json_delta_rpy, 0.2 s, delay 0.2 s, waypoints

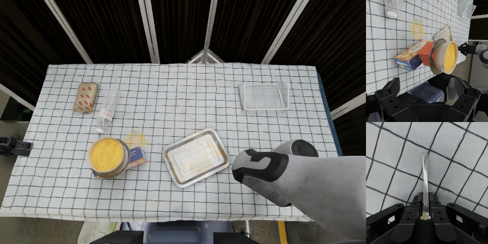R 338 -320 21, 0 -1 -100, -92 -40 1, 8. L 348 441 261, 1 -77 -63, 3 -63 77, 85. Camera 219 -12 833, 37 0 -93, 2 -100 1

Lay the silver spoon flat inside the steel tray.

{"right": {"position": {"x": 7.4, "y": 37.4, "z": 57.3}, "rotation": {"roll": 0.3, "pitch": -0.4, "yaw": -1.8}, "grip": 0.00}, "left": {"position": {"x": -0.6, "y": 0.9, "z": 0.5}, "rotation": {"roll": 0.0, "pitch": 0.2, "yaw": 0.3}}}
